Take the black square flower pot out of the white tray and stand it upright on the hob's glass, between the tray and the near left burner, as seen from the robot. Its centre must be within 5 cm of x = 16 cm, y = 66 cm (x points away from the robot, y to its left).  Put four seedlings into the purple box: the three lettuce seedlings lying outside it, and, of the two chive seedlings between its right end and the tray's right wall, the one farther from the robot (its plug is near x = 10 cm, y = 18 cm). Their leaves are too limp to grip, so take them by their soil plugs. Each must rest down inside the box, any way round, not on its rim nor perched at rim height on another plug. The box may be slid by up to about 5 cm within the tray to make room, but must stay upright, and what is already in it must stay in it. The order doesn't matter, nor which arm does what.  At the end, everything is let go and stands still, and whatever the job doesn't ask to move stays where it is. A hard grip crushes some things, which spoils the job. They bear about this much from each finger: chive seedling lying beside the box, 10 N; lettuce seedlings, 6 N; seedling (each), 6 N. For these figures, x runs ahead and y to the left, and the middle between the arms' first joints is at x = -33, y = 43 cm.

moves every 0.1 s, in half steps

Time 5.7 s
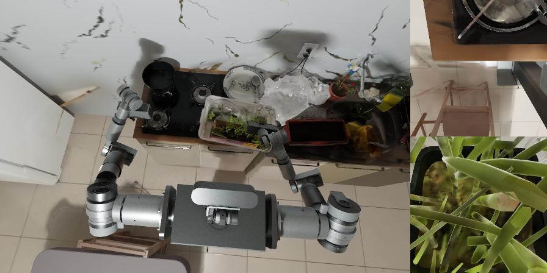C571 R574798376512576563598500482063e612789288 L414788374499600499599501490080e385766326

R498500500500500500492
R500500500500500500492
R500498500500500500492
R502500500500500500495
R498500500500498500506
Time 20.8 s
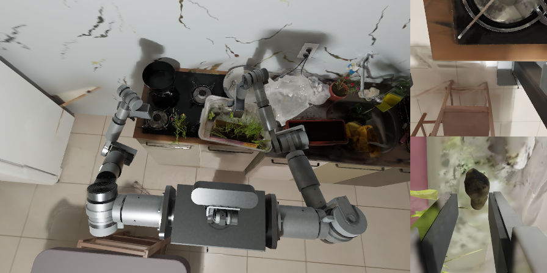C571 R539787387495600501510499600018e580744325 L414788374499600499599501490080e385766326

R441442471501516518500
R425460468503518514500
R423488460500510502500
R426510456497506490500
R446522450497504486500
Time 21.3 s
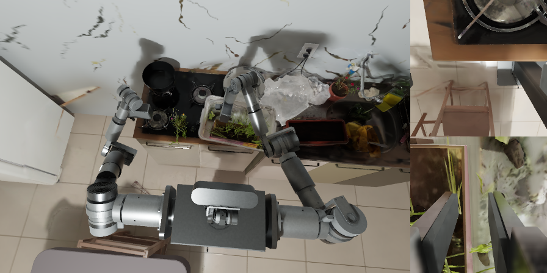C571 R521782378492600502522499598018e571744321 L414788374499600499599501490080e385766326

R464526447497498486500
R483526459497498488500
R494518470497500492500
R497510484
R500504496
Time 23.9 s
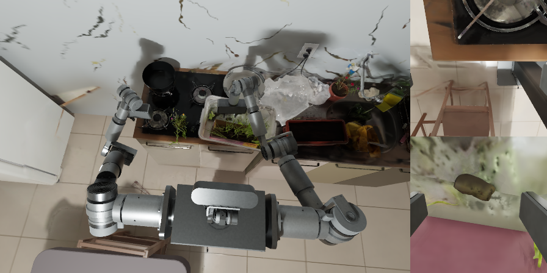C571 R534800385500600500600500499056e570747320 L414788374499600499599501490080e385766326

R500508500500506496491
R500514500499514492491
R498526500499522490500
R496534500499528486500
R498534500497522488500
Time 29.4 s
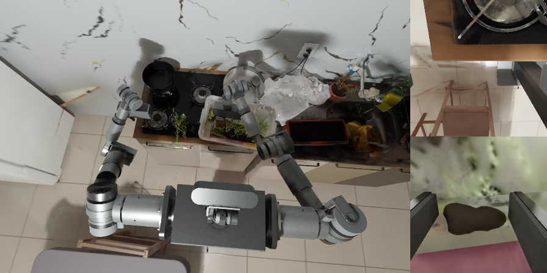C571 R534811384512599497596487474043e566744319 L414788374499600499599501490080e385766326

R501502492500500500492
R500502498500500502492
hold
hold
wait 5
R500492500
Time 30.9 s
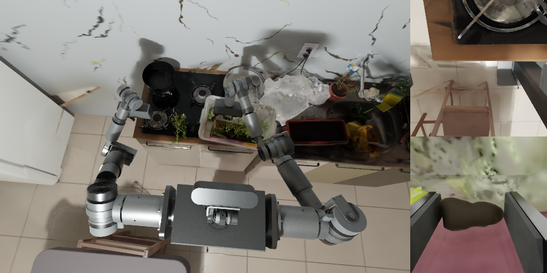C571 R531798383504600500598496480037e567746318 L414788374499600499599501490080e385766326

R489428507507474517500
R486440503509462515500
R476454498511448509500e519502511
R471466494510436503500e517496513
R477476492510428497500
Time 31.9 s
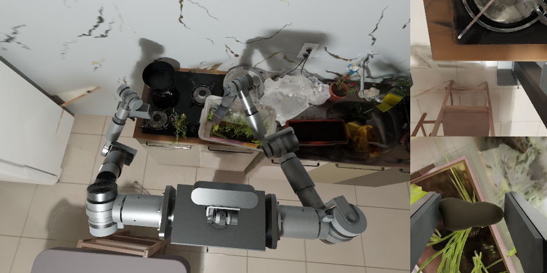C571 R520784376494600504551500586037e571746321 L414788374499600499599501490080e385766326

R493512462497444488500
R495514464497456490500
R496512474500470494500
R499510482500484496500
R501506490498492498500
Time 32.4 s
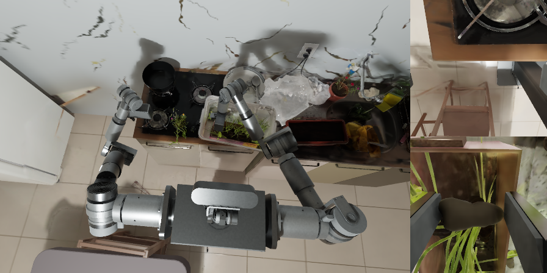C571 R519787369500600501522499598037e570747320 L414788374499600499599501490080e385766326

hold
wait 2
R500504500
R502508498
R504522498
R506534498
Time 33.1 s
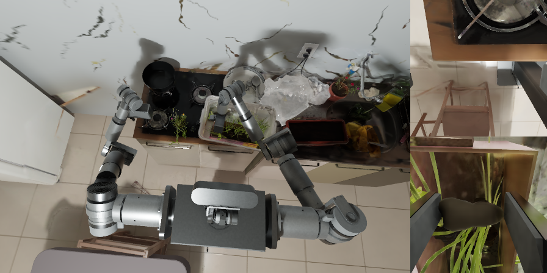C571 R518790367500600500521500598037e570749319 L414788374499600499599501490080e385766326

R508548495
R508558497
R506562498
R504562498
R504550496
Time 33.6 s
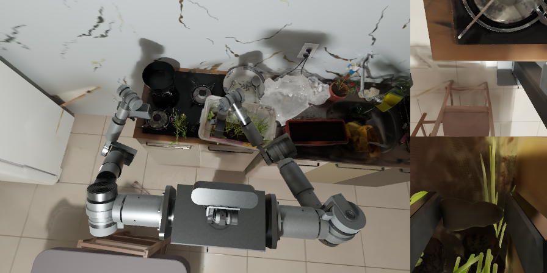C571 R519804367500600500521500598037e572756316 L414788374499600499599501490080e385766326

R502540496
R502524498
R502512498
R500506500500498500506
R500502500500498500505
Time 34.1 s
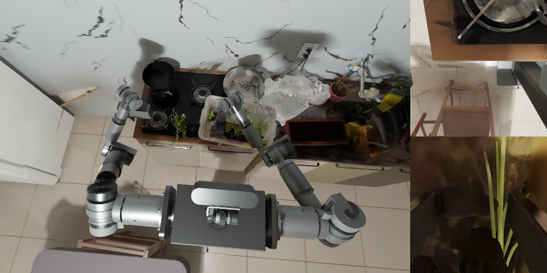C571 R520809367500600500520500598042e573759314 L414788374499600499599501490080e385766326

hold
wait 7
R500492500
R498484498
R496460498
R496440498
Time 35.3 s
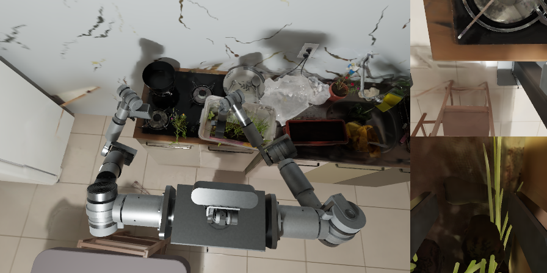C571 R521804367501600500520500598042e573756316 L414788374499600499599501490080e385766326

R495422510
R491412517502500504500
R497416536505502510500
R504424554503506512500
R533444562501520514512
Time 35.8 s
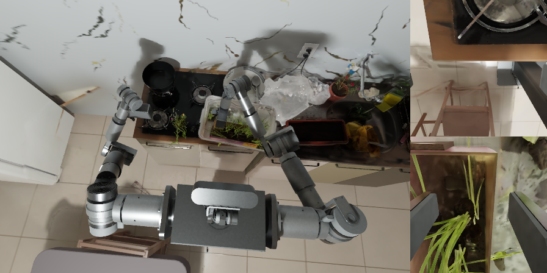C571 R520784374494600501524501597047e573746322 L414788374499600499599501490080e385766326

R553460562501532516512
R580482544497550510500
R592496521493564507500
R591508505490574503500
R584514495488580499500
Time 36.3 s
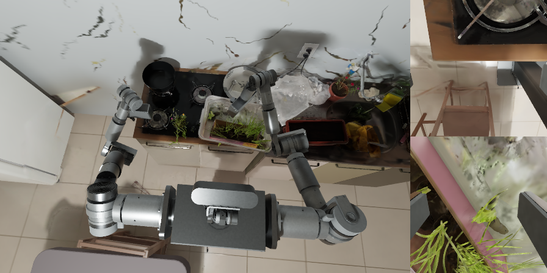C571 R541780382488599502574507567054e583749324 L414788374499600499599501490080e385766326

R573524488485580493500
R569532484481580488500
R555536486479568486500
R543538486479558486500
R525528490485538489500
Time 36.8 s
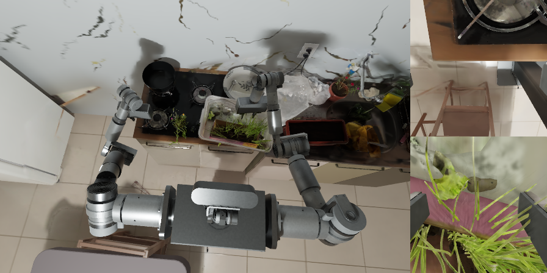C571 R557789379498599490600502507054e585752323 L414788374499600499599501490080e385766326

R513518493489522493500
R506510496494510496500
hold
hold
hold
R500508500498498500494
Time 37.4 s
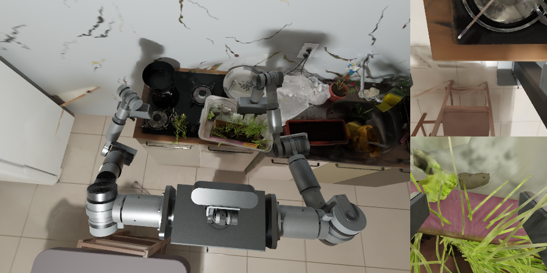C571 R559791378500599486600500500052e585751323 L414788374499600499599501490080e385766326

R498518498496494498494
R496538494496492498500
R497556492494490500500
R499566488494492500500
R499568486
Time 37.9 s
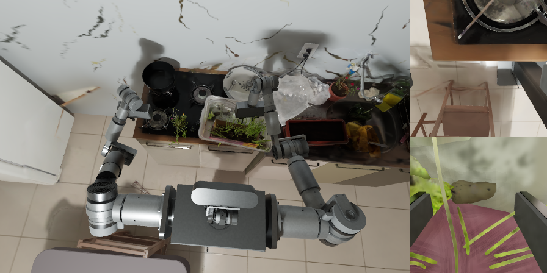C571 R558803376501598482600500506049e585754321 L414788374499600499599501490080e385766326

R499556486
R501544488
R501526492
R502514494
R500508498
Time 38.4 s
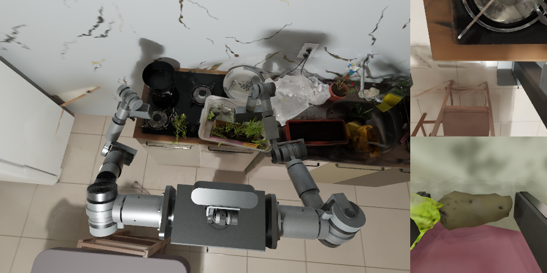C571 R558812374501598482600500507049e585759318 L414788374499600499599501490080e385766326

hold
hold
hold
R500500500498500500486
R500500500498500500486
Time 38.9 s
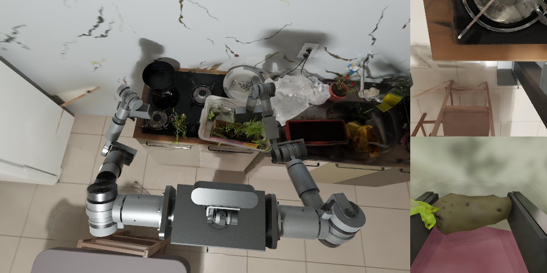C571 R558812374501598481600500507039e585759318 L414788374499600499599501490080e385766326

R500498500500500500495
hold
hold
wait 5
R500490502
R500480504
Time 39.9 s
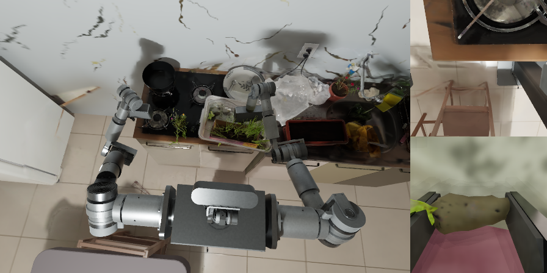C571 R558811375502598481600500507037e585758319 L414788374499600499599501490080e385766326

R499458510
R499438514
R495422518504496502500
R492414521506492502500
R478418522517476507500
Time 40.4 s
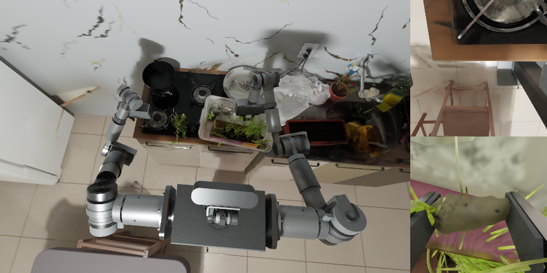C571 R558795378502598482600500509037e585750323 L414788374499600499599501490080e385766326

R466426521525460512500
R451448516525444516500
R439462515525430516500
R431476512521424512500
R425486510515422511500
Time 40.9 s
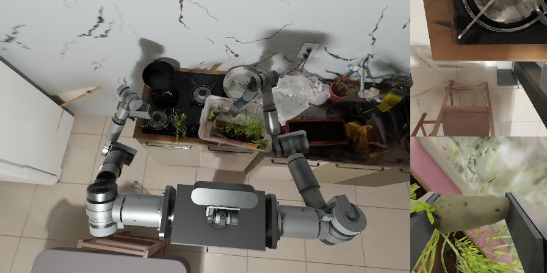C571 R541781382489599503571506570037e582749323 L414788374499600499599501490080e385766326

R416494499508426505500
R411498489508430499500
R415506469505444492500
R424516452501458488500
R445522446499472486500
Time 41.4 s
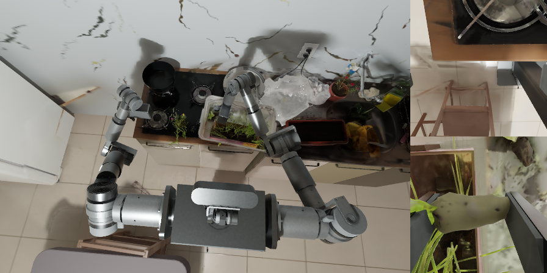C571 R520783375493600501525501597037e572745322 L414788374499600499599501490080e385766326

R468524446499486486500
R483518459499494490500
R490514473499498492500
R495508486
R498502496
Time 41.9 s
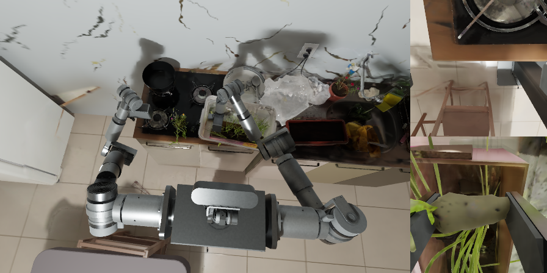C571 R516787368500600501520499598037e568747319 L414788374499600499599501490080e385766326

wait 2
R500504500
R502508500
R500520500500502502500
R500532500
R498542498500500504500
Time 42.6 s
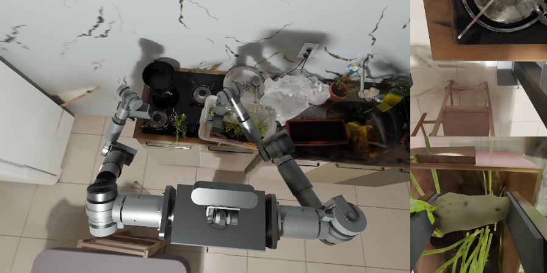C571 R516792367499600501521500598037e568750318 L414788374499600499599501490080e385766326

R496548500500500506500
R496550500
R496548498500500504500
R498540498
R500536498
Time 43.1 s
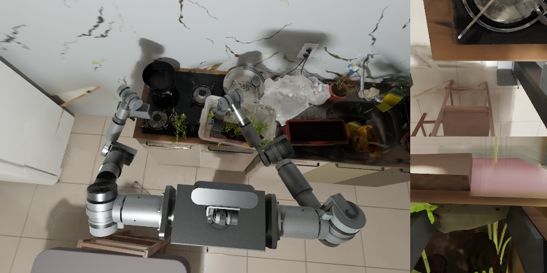C571 R514803368495600502521499598037e570756314 L414788374499600499599501490080e385766326

R498528500
R500524498
R500516498
R500510500
R500504500500500500505
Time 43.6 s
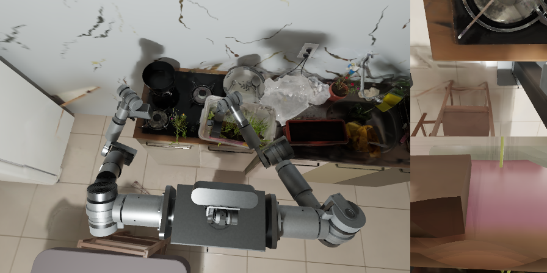C571 R514808368495600501521500598039e570758313 L414788374499600499599501490080e385766326

R500500500500500500505
hold
hold
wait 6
R502492500
R502482500
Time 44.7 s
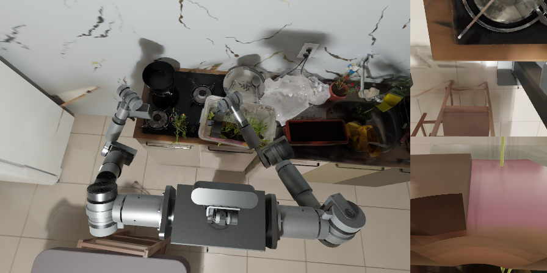C571 R514807368495600502521499598042e570757314 L414788374499600499599501490080e384766326

R502458500 Le470484502
R506438500500500498500 Le462478503
R507422511 L492500501
R508412521500500498500
R517418541502500504500 L510490501e469470511
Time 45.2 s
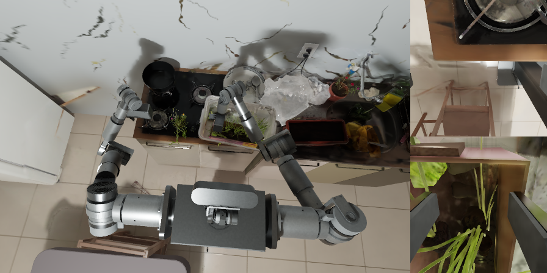C571 R517789371496600501521500598042e571749319 L414788374499600499599501490080e381763327

R527428556505500512500 L514478505e465458519
R555450558503498514500 L519454511500502502500
R579468554503494516500 L539440515500504500500
R601484528505490512506 L568442523502512496500e516436549
R615496503504488506506 L586450525502520494500e514430549
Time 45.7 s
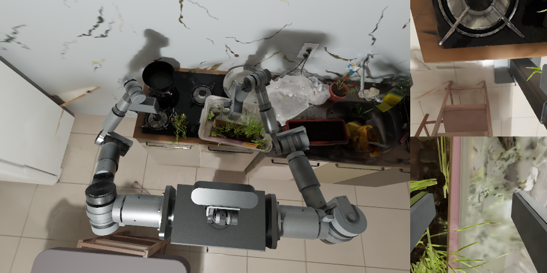C571 R535779381485599504513498599047e585748325 L426776378500600499599499483080e384752337

R619502482502488502500 L594466524504528494500
R620502468502486500500 L606484523504534494500
R617506462504484500500 L614492523501536492500
R617510460502484498500e576544476 L616494523499538492500e555460532
R611524455500486500500e574546468 L616494523499536492500e559460529
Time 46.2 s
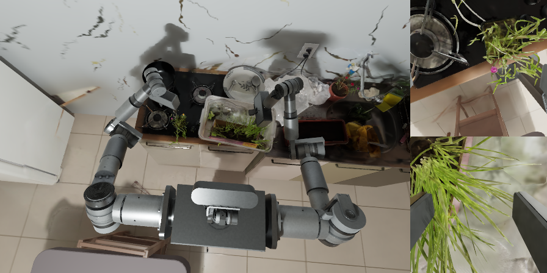C571 R565780371484599503496496600048e606759321 L455772385508600500587493451080e398742346

R600534450498486502500 L612494523501536492500
R590544453496488502500 L614504519503536492486
R575546458494490502500 L612510515504536494486
R552534468494492502500 L609526507508538495482
R532522479e543512480 L607538503510538495486
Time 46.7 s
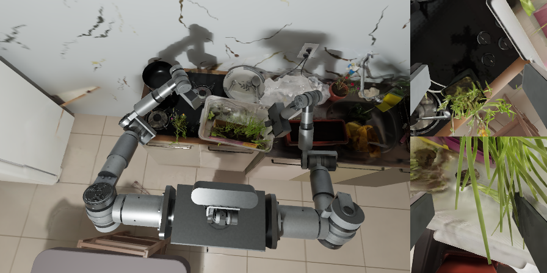C571 R583788360481598497485500599048e621769312 L485775391514599502561493421056e416737349

R515512491e533502491 L604550498510538497483e563512491
R510504499 L602556496514538499486e563518487
L594554492512534497495
L580548494508528497500
L552534494504518500500
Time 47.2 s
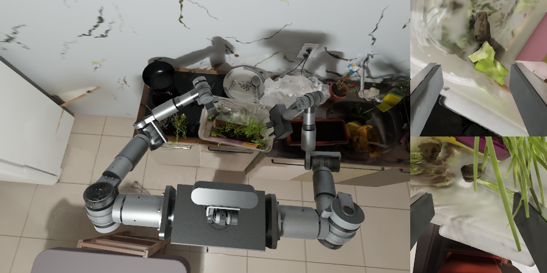C571 R584789359481598497485500599048e625769311 L509787391518598509532502405041e431739347

L532524495502510500500
Re514494503 L514514499e508510495
Re514494503 L500508496e502508496
R504500500 L500506496
L498506500
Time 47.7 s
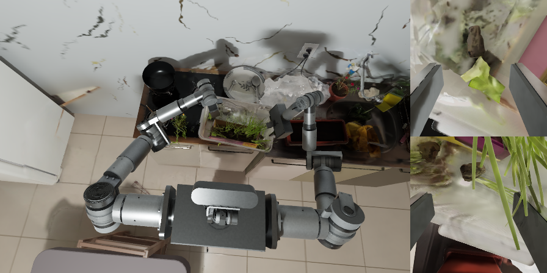C571 R585789359481598497485500599048e627768311 L513789391518598509529504404041e434740346

L496506500
L496506498
L498504500
hold
hold
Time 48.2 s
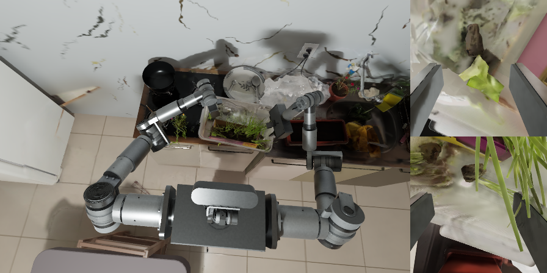C571 R584789359481598497485500599048e627768311 L512789390518598508529503404041e434740346

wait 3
L502506502498498502493
L504514504496496504493
L513526507495492508500
L519538509493488513500
L523548506493490511500
